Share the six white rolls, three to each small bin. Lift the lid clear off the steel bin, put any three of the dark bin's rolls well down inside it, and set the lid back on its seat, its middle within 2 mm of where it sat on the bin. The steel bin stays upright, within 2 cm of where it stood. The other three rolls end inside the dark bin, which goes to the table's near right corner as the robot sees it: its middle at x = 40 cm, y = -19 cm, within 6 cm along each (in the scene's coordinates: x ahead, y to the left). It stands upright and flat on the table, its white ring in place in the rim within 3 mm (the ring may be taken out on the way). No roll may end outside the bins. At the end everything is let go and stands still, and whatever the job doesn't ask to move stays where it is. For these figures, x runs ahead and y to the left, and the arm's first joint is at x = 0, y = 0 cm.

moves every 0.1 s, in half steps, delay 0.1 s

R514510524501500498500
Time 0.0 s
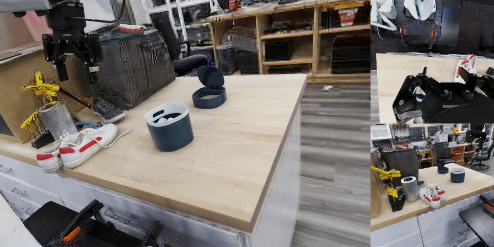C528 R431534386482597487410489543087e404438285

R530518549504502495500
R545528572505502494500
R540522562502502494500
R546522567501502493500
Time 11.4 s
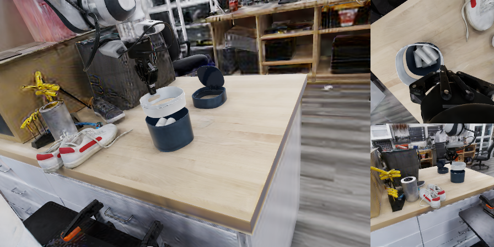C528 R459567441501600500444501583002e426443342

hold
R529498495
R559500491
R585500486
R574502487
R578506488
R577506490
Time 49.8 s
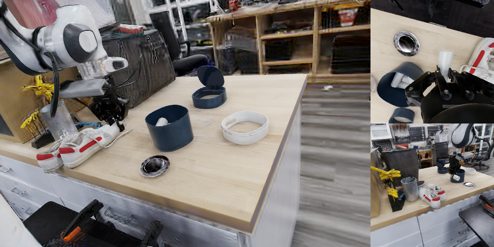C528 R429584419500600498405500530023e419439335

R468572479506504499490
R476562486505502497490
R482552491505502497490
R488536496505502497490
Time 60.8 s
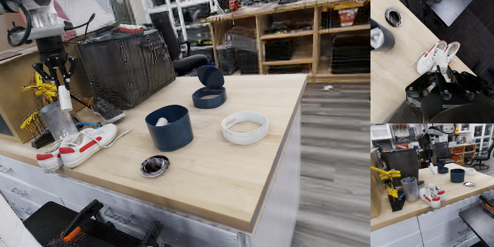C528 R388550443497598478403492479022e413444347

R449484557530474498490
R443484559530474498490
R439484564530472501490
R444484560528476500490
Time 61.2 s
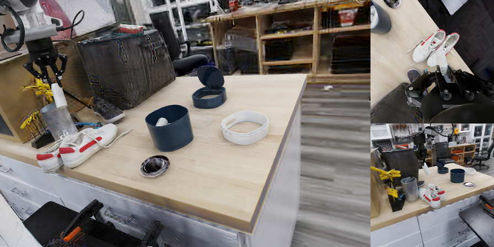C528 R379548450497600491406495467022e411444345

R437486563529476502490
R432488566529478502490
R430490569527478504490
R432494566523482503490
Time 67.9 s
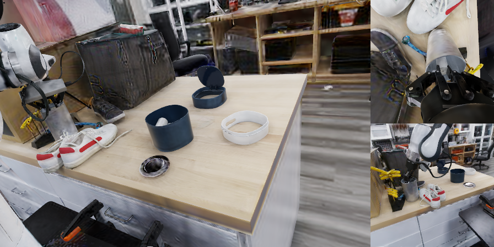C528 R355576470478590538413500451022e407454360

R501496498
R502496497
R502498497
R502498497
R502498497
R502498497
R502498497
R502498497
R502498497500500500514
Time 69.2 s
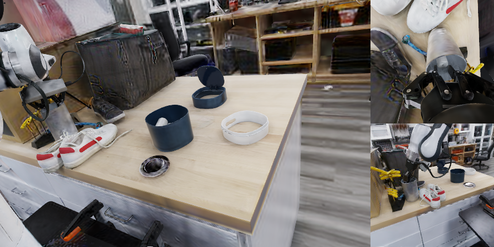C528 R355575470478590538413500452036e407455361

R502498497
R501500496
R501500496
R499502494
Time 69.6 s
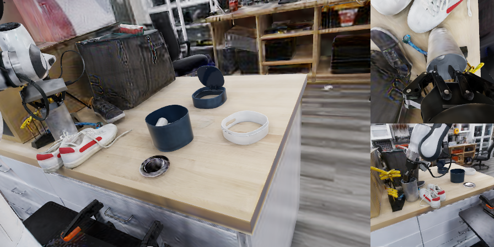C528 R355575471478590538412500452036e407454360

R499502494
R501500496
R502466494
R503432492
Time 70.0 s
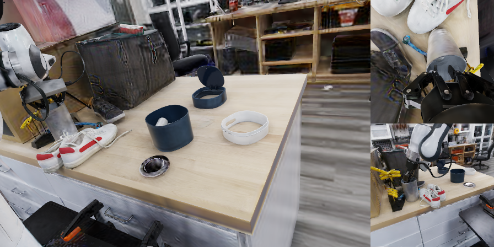C528 R355575470479590538412500452036e408454360

R506406489
R512392482
R535410472
R558432462
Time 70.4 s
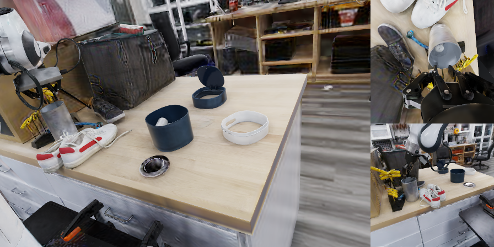C528 R356563470478589540412500452036e410449354

R556462465
R568484462
R571494462
R578498460
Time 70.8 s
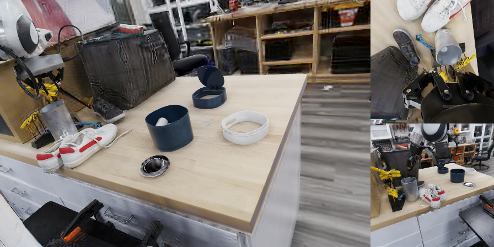C528 R366556467479589540412501453036e412444346

R585496461496498499500
R587494462496500499500
R584492462
R582492461494504501505
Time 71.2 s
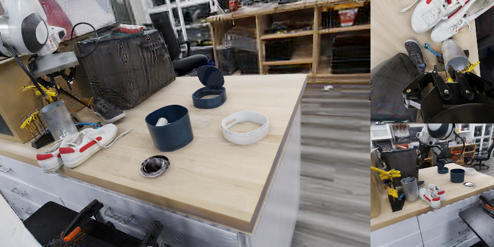C528 R380556462480590539411501454036e415441340

R581494462492506501505
R580496464492508501500
R579500466489510501500
R579502466489514501500
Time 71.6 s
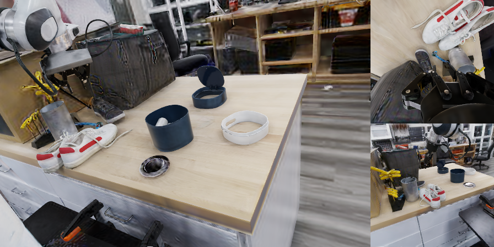C528 R394557457483591537409500458041e415439335

R580504467486516502500
R582506468486518502500
R583506469483520502500
R582506471483522502500
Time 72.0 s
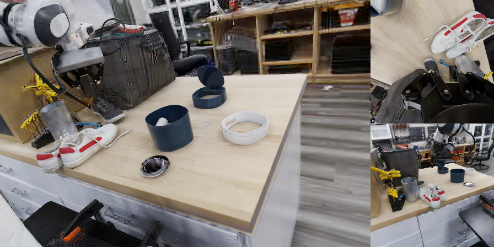C528 R408559452487594532406499466041e416438332

R584506472484524500500
R585506473483524499500
R584508472483522499500
R585508473483522499500
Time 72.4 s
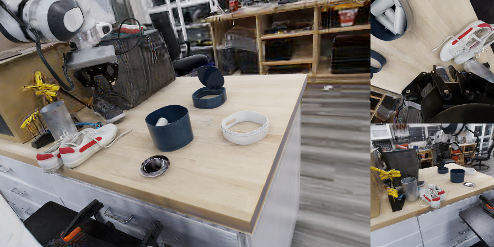C528 R421561447491596526403497478041e418438331

R586508476483522499500
R586508479483524499500
R586506482484524500500
R585506486484524500500
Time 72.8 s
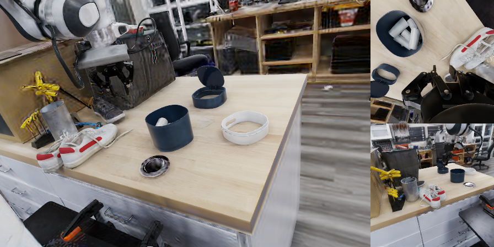C528 R435563441495598519401497490041e420438330

R586508489484522500500
R587510490483522499500
R587514493483522502500
R582516496483522502500
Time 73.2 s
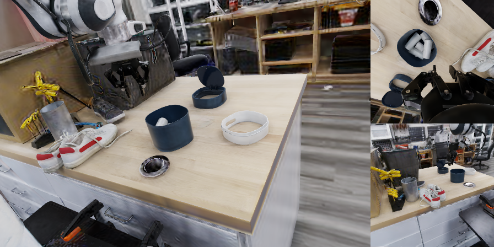C528 R449564435499599512400499502041e422438330

R562514506488516503500
R551514510489514501500
R542512511490512503500
R540510511490510503500
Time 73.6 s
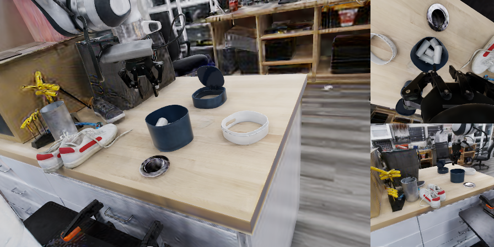C528 R459566432500600507401500511041e426439332

R537508512490508503500
R536508513493508502500
R529508515493506502500
R526508516493506502500
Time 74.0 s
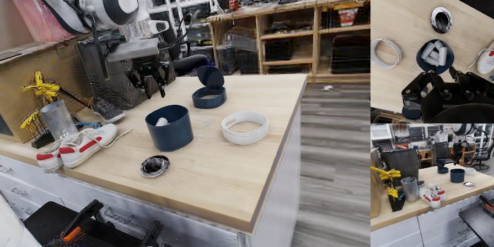C528 R464567430501600504401500516041e427440333

R523508516493504502500
R523508516493504502500
R522506515493504502500
R518506517496504502500
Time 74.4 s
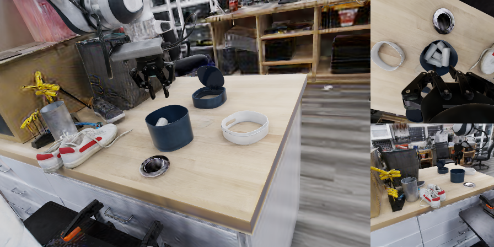C528 R467567430501600502402501518041e429440334

R511504519
R507504521
R507504521
R507504521
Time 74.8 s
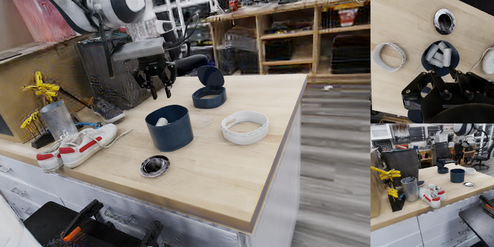C528 R468568429501600501402501520041e429440334

R507504521
R503504518
R502504514
R501504508
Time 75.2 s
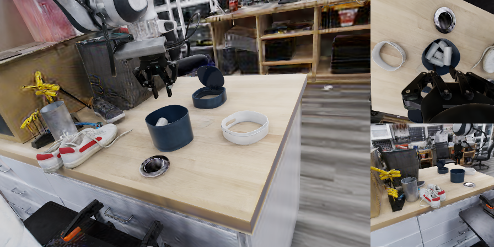C528 R469568431501600501402500520041e430441335

R498502503
hold
R497498498
R497496498
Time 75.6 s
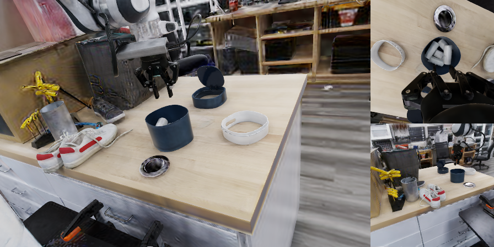C528 R469569432500600500402500520041e431442337

R498496496
R501496496
R501496496
R501496496
R498496496
R498496496
R498498496
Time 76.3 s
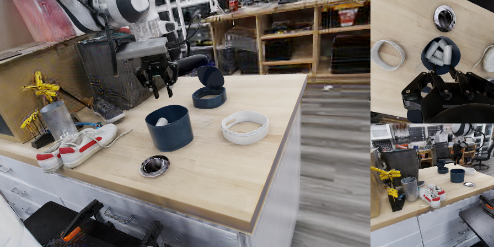C528 R469568432500600500402500520041e431442337

R498498496
R498500496
R498502496
R498502496
R498502496
hold
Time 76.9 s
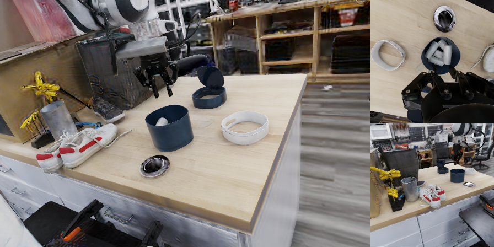C528 R469568432500600500402500520041e431442337

hold
hold
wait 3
R494516498503498515500
R488532493505496529500
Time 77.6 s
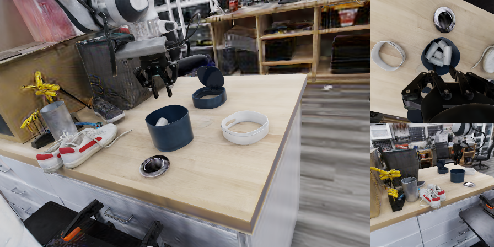C528 R469568431500600500402500520041e431441336

R483548489508494542500
R485558490510492549500
R481564498508492545500
R476566504509492540500
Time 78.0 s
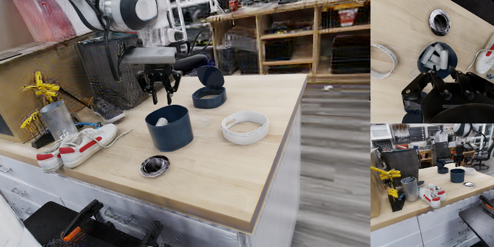C528 R467573428484599502403484518041e434443337

R472566516508494529500
R468564523507496521500
R471560530504498514500
R475556534505500509500
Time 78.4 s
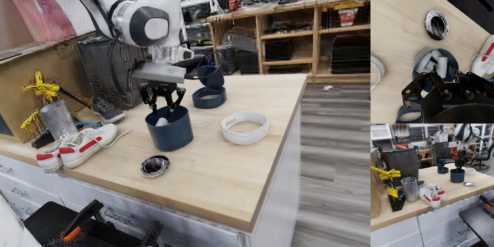C528 R463583425472596502405472515041e439446340

R483548535507500508500
R488542534508502506500
R491536534509502505500
R492532532509502505500
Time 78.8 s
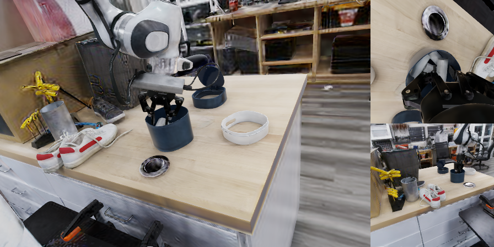C528 R461589426471596501405471514041e442448343

R491526531506502505500
R490526528506502505500
R490526528506502505500
R490526528508502503500
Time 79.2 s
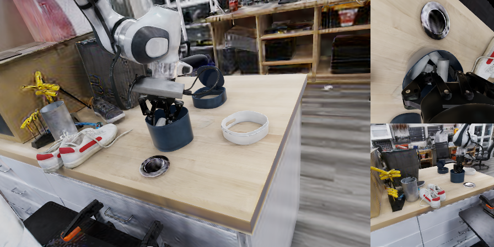C528 R460592426470596501406471514041e443450345

R493526528508502503500
R494522526506502505500
R496516525506502505500
R496512525506502505500
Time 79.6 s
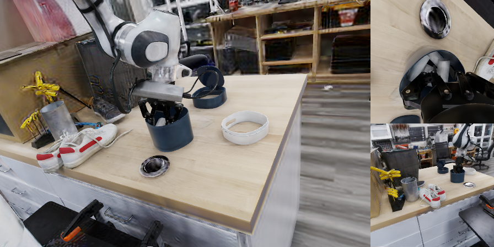C528 R459594427470596502405471514041e443450346

R497510526508502503500
R497508526508502503500
R497508526506502505500
R498508522505502504500
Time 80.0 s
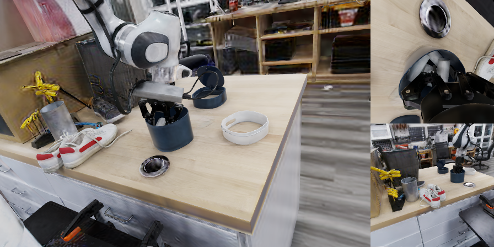C528 R459594427470595503406470514041e444451346

R500508516
R501506511
R501502506
hold
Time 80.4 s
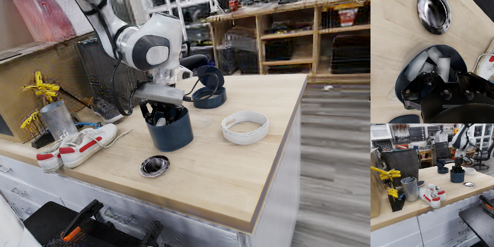C528 R458596430469595504406469514041e445452348

hold
R501496498
R500498497
R501498496
R501498496
R501498496
R500498497
R498498496
R498498496
R498498496500498500460
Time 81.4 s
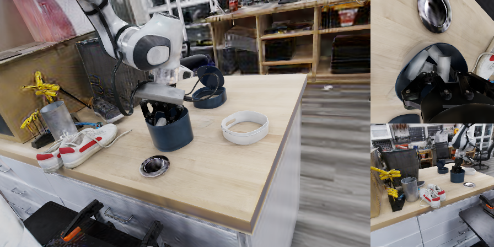C528 R459596430469595505406468514041e445452348

R498498496500500500460
R498498496500500500461
R501498496500500500470
R501498496500500500472
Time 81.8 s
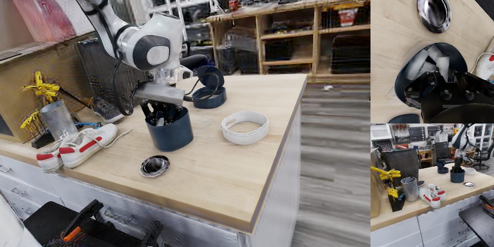C528 R459595430469595505406468514027e445452348

R501498496500500500472
R498498496500500500472
R498498496
R498498496
R498498496
hold
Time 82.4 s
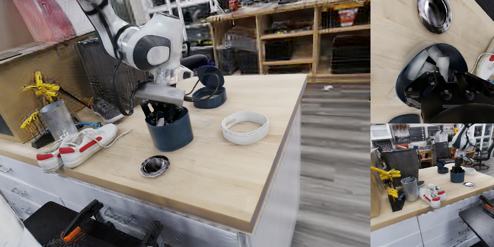C528 R459595430469595505406468514027e445452348

R510472497
R520444498
R529420495
R533404493
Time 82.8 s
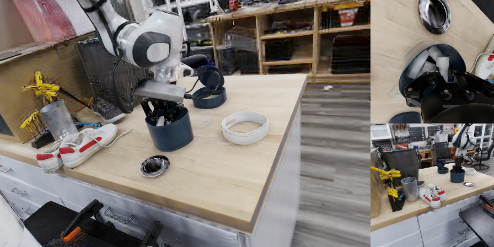C528 R460592430469595505406469514027e444451346

R528392497
R521386499
R484412498496502492490
R449440493495506483490
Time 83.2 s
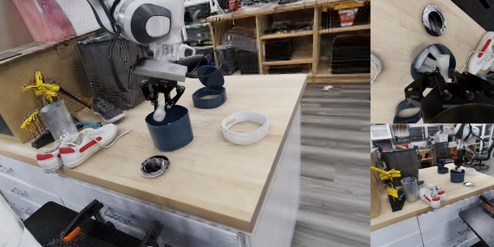C528 R464577428470595506406469514027e439445339

R439470490494508482490
R423494482492510478490
R422508479492512471490
R423512477492512468490
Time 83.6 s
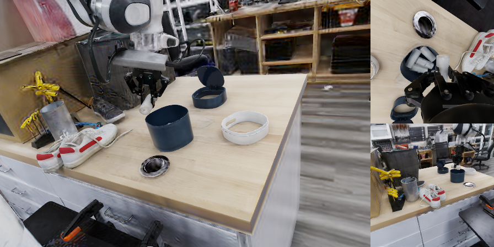C528 R454572427475597504405475517027e431441334

R420518475493512467490
R420518475495512468490
R429518477497512472490
R435530476499512476490
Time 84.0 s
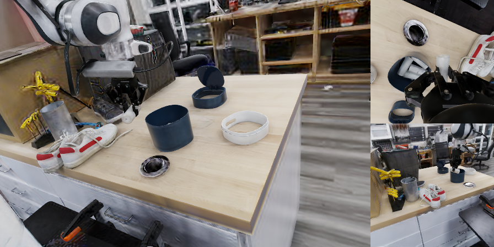C528 R441575423488599501403488522027e423439332

R440540475500512477490
R449542477501510480490
R452554477501510486490
R455562477503508490490
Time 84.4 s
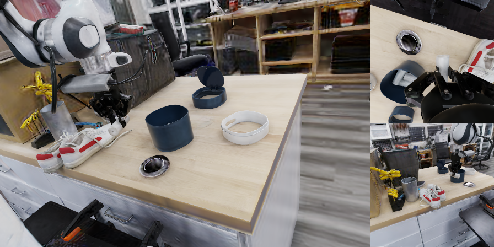C528 R431581418497600499404497527027e420438331

R458568479505508494490
R462574483505506497490
R467570489504506498490
R473564496
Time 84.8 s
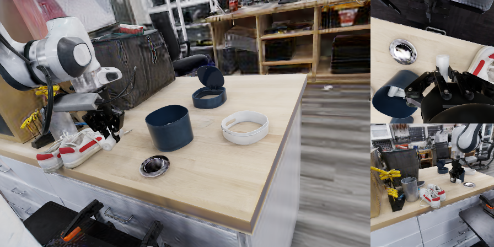C528 R425589412500600500405500530027e420439333

R479554504
R486540512
R490534515
R493532518
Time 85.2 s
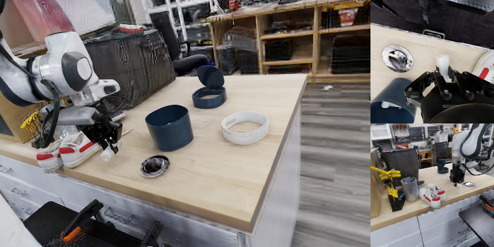C528 R422596409500600500405500531027e422441338

R496532517
R495532519
R495532519
R495532519
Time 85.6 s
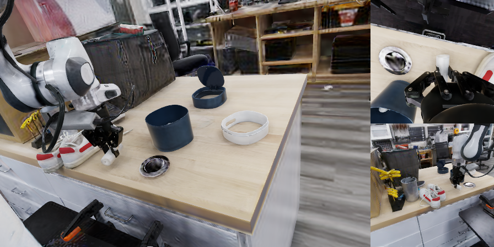C528 R422599409500600500405500531027e423442341

R495530522
R497524523
R497518523
R497514526
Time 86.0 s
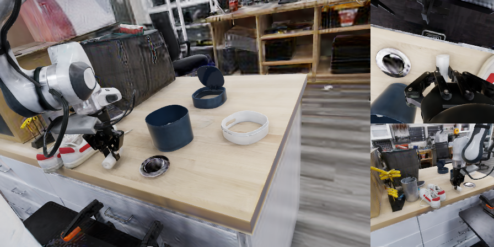C528 R422601408500600500405500531027e424443343

R497512526
R497510526
R497510526
R497510523
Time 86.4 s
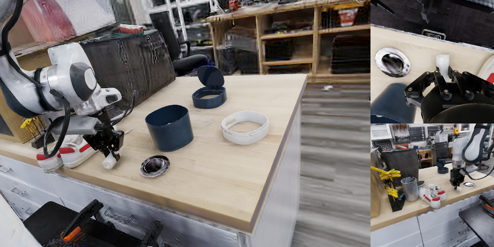C528 R422602409500600500405500531027e424444344

R498510516
R500506510
R500504503
hold
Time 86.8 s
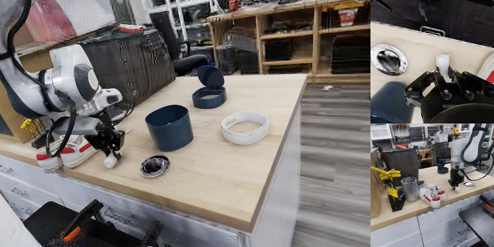C528 R421603412501600501405500532027e425445346

hold
R500498497
R500498497
R500498497
R500498497
R501498496
R500498497
R500498497
R501498496500502500516
R500498497500502500516
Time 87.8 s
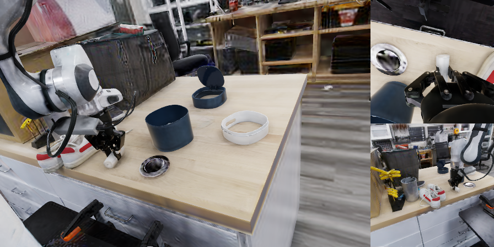C528 R421603412501600501405500532027e425445346

R500498497500500500516
R500498497500500500510
R500498497
R500498497
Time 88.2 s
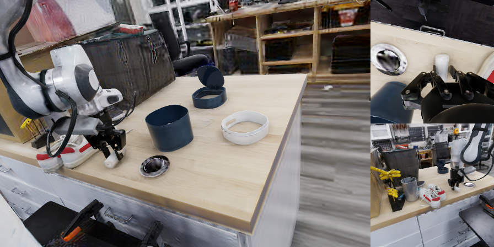C528 R422603412501600501405500532043e425445346

hold
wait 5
R502498501486500504500
R502498504471500510500
R503498510458500515500
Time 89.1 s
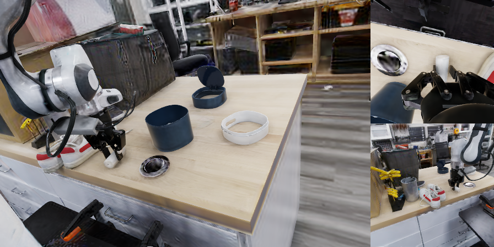C528 R422603411500600499405501532042e425445346

R503498522452500518500
R499504530450498521500
R493514531447498524500
R489520530448500527500
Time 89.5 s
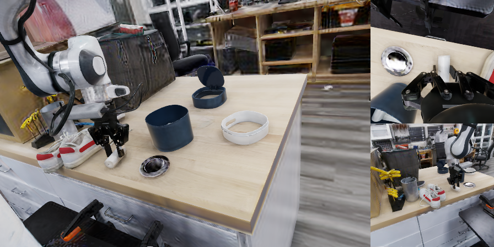C528 R424600410496597477406504533042e428447348

R488522531446500529500
R488522531446502529500
R489520533446502529500
R489518533446502529500
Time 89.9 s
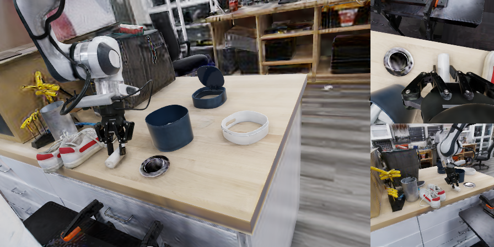C528 R424600412489588454405505532042e433456358

R491518534446502529500
R491518534446502529500
R491518534446504529500
R492520532446504526500
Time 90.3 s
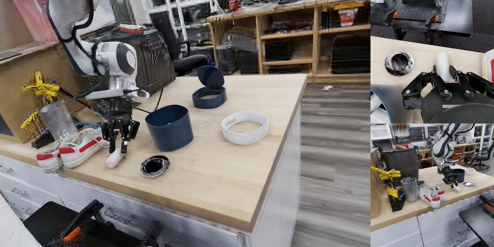C528 R424600413481572434405504531042e438469369

R494520533446504526500
R495520535446502526500
R495520535446504526500
R493522531463504521500
